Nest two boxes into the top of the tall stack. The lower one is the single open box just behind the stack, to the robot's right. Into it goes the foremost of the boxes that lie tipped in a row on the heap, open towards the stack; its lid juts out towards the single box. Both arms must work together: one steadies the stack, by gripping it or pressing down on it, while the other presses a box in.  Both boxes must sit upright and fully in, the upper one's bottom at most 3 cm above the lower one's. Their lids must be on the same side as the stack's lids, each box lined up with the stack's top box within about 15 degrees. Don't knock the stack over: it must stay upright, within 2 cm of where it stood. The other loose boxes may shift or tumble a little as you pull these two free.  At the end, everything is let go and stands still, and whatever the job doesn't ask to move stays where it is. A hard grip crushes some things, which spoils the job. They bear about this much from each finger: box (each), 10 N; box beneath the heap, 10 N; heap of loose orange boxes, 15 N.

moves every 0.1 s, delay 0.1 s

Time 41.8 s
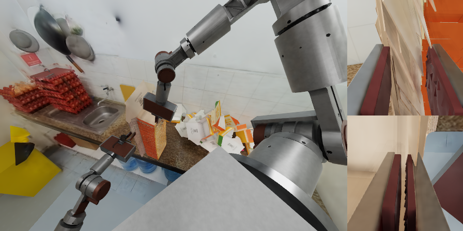C544 R483615357478596519590527467002e559487347 L445639356534516593592515463016e406653208 E464543

R500503501
R499503500
R499503500
R500503501e502503505
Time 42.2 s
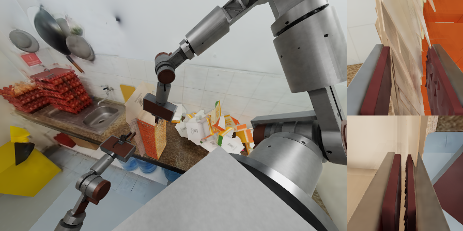C544 R482616357478596519591527467002e558487347 L445639356534516593592515463016e406653208 E464543

R500503501499500501500e502503505
R500503501
R499503501
R499503501
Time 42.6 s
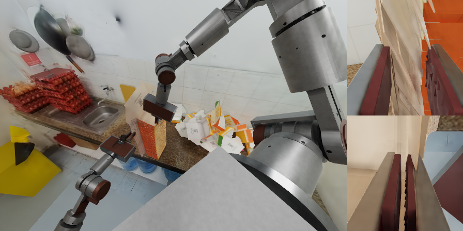C544 R482617357478596518591527468002e558488348 L445639356534516593592515463016e406653208 E464543

R500503500
hold
hold
hold
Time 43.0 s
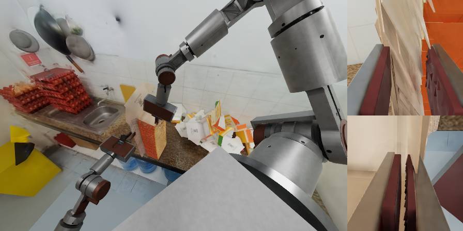C544 R482618357477596518590527467002e559489349 L445639356534516593592515463016e406653208 E464543

hold
R502490498495497503500
R504479496491495507500
R503479494490496512500
R501483492491496515500
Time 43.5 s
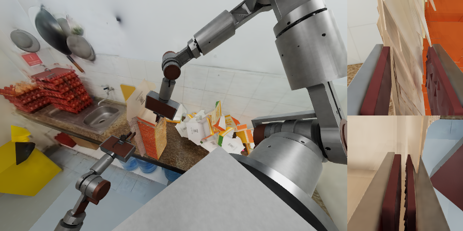C543 R479614357471595509590531469002e564492356 L440639356534516593592515464016e402653209 E464543

R500491494491497512500
R500498498492499508500
R500501500494500503500
R501502501497500500500
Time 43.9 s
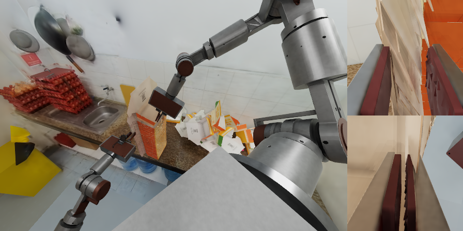C543 R479611355457590497586540469002e580498365 L440639356534516593592515464016e402653209 E464543

R500503501498499500500
R500503501498499500500
R500502502497500499500
R500502501
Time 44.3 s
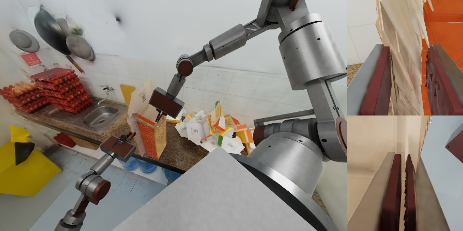C543 R479612356457590493586539468002e581502367 L440639356534516593592515464016e402653208 E464543

hold
R501501501
R501501502499500499500
R500502502
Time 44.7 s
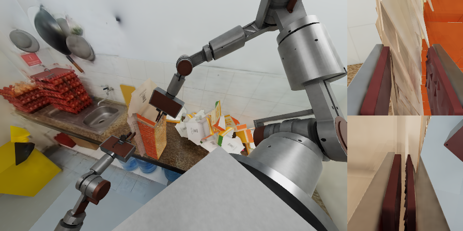C543 R479612356458590492587538467002e582503368 L440639356534516593592515464016e402653208 E464543

R500502502
hold
hold
hold
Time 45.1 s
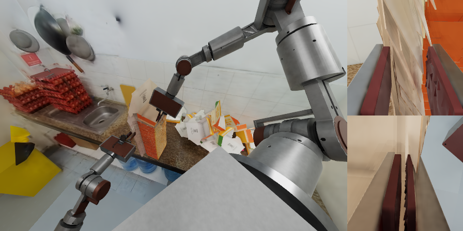C543 R479613357458591492587537467002e581504369 L440639356534516593592515464016e402653209 E464543

hold
R499500500500500498500
R499500500499501497500
R499503500500501497500
R498505500501500496500
R498505500501500496500
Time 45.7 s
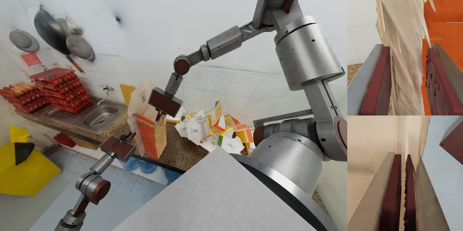C543 R478613357461592492588534467002e579503369 L440639356534516593592515464016e402653208 E464543

R499504500
R500502500
R499502500500501498500
R499503500500501497500
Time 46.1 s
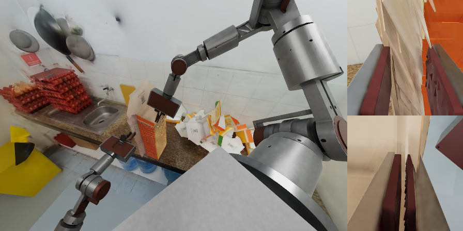C543 R478614357464593492589532466002e576503368 L440639356534516593592515464016e402653208 E464543

R499503500
R499503501500500498500
R499503500501500497500
R499503500
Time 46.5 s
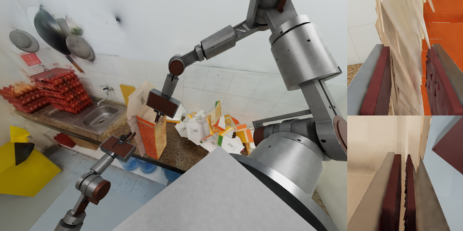C543 R477615357467594493589529466002e573503368 L440639356534516593592515464016e402653208 E464543

R499502500500500498500
R499502500
R499503500
R499503501500500499500
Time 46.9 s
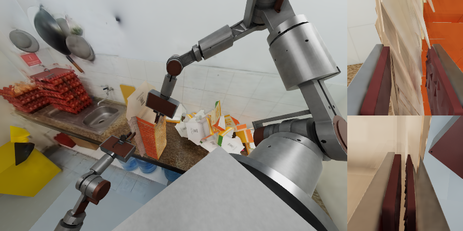C543 R477616357469595493590527466002e571503367 L440639356534516593592515464016e402653208 E464543

R500503500500501498500
R499503500
R499502500
hold
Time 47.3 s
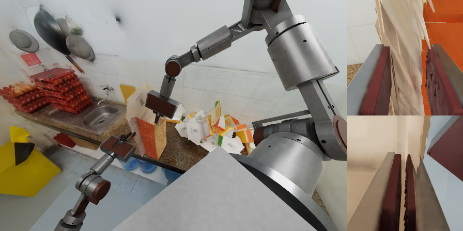C543 R477617357470595494590526466002e569503367 L440639356534516593592515464016e402653208 E464543

hold
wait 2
R500500500501500499540
R500500500501500499540
R500501500500500500540
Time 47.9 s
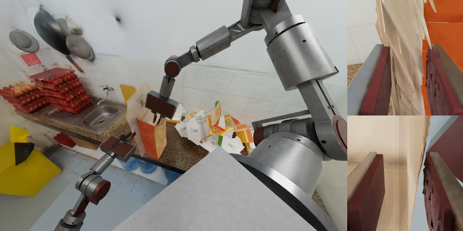C543 R477618357471595494590526466030e569503367 L440639356534516593592515464016e402653208 E464543

R500500500500500500540
R500500500500499500531
R500500500500500500511
hold
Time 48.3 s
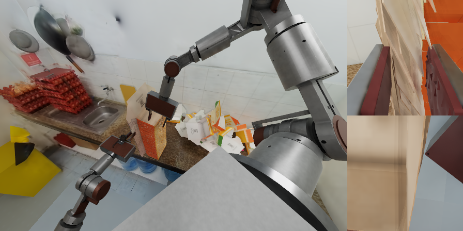C543 R477618357471595494591525466083e568502367 L440639356534516593592515464016e402653208 E464543

hold
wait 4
R505482498
R509463495
R511458509500500499500
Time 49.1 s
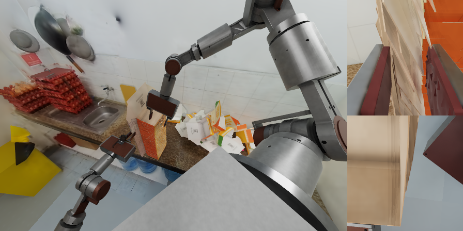C543 R479614357472596494590524465083e571501366 L440639356534516593592515464016e402653208 E464543

R514462522500499497500
R515465529500500497500
R515467530500500497500
R515468531500500496500
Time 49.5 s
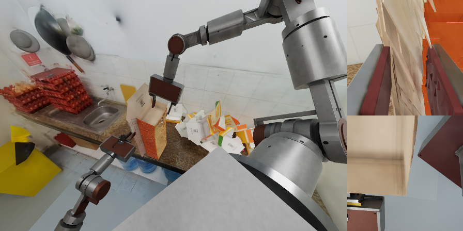C543 R485598365476597493592521466083e579497364 L440639356534516593592515464016e402653208 E464543

R515468531500500496500
R508482518
R502495504
R500500500
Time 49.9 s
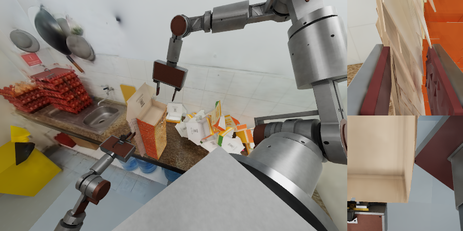C543 R489587376479598494592517466084e583496363 L440639356534516593592515464016e402653208 E464543

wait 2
R512491504501499495500
R524482509501498490500
R527479511501498488500
R528479511500499488500
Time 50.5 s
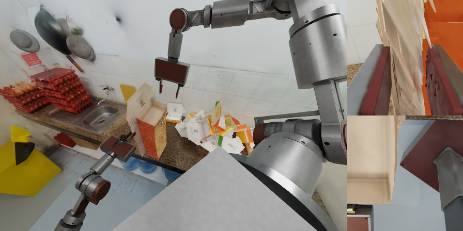C543 R496583377489599494594509468084e582495362 L440639356534516593592515464016e402653208 E464543

R516488506500499494500
R504497501
hold
hold
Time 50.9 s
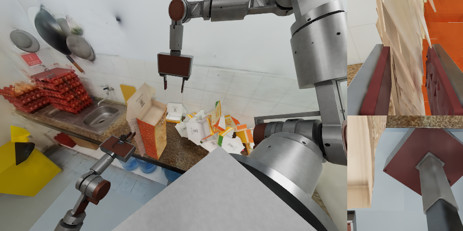C543 R501578379497600494595501469084e580493360 L440639356534516593592515464016e402653209 E464543

hold
R502507504500501498500e496502502
R507525514499502494500e486509508
R515549525498503489500e475518516
R526572534498504484500e465529522
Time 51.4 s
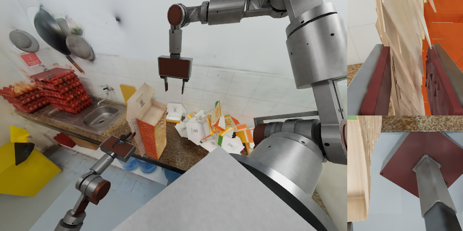C543 R503585383502600493594496467084e576496362 L440639356534516593592515464016e402653208 E464543

R538588538498504479500e457540526
R550598537498503475500e451552527
R560601534499501472500e449562525
R567598529500498471500e450569521
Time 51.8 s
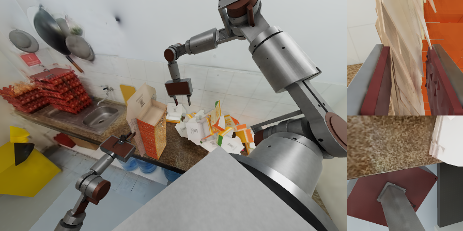C544 R526622399533594490586466462084e564513371 L445639356534516593592515463016e406653208 E464543

R569590524500494471500e454574515
R565579519500491473500e459576508
R558568514500490476500e465574502
R547555511499489479500e471568497
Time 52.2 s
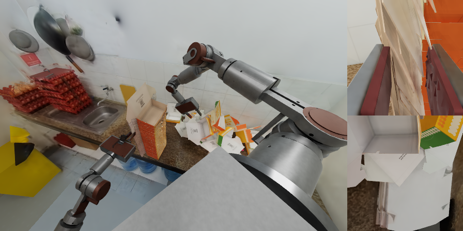C543 R548657410568573496569434469084e541542378 L440639356534516593592515464016e402653208 E464543

R536543508499489483500e478559494
R524531505499491487500e485544493
R513518502499495492500e491527495
R504507500500498497500e496510498
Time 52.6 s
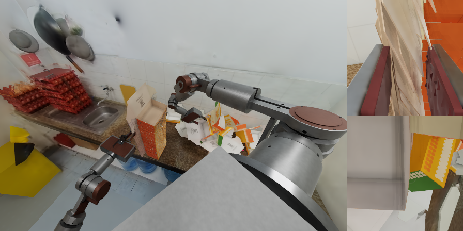C543 R562674413583556505556420479084e532564376 L440639356534516593592515464016e402653208 E464543

hold
hold
hold
hold
R505504500500500501460
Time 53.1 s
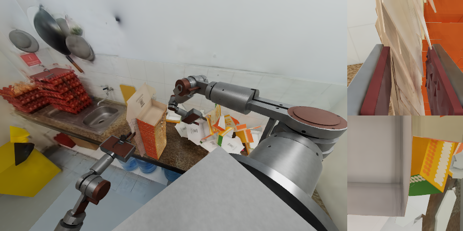C543 R563675413583555506555419480084e532567376 L440639356534516593592515464016e402653208 E464543

R510507500500500501460
R512508500500500500460
R512509500500500500473
R511509501500500500485
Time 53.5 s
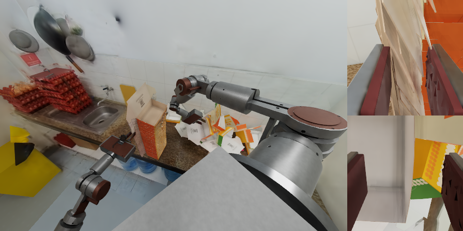C543 R565677413583556507556419480032e533567376 L440639356534516593592515464016e402653208 E464543

R511508500500500500494
R510507500
R506504500
R506504501
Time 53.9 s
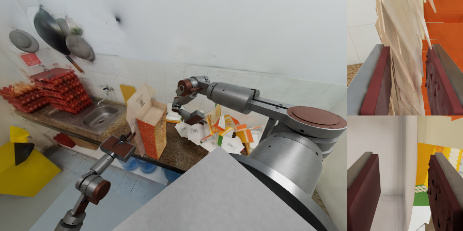C543 R569680414583556507556420480023e535568377 L440639356534516593592515464016e402653208 E464543

R507505501
R507505500
R506504500
R506504500
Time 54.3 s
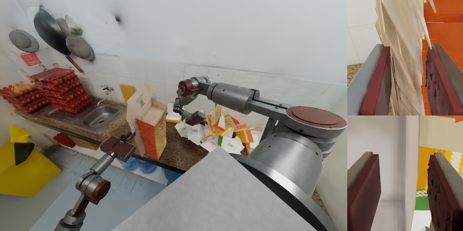C543 R572682414583556507556420480023e536569378 L440639356534516593592515464016e402653208 E464543

R505503500
R505503501
R504503501
R504503500
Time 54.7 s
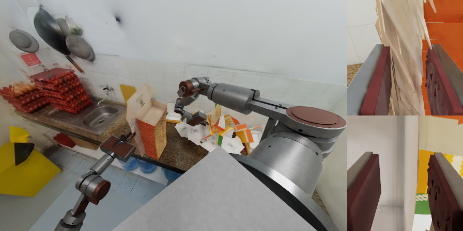C543 R574683414583556507556419480023e537570378 L440639356534516593592515464016e402653208 E464543

R503503500
R503502500
R503502500
R503502500
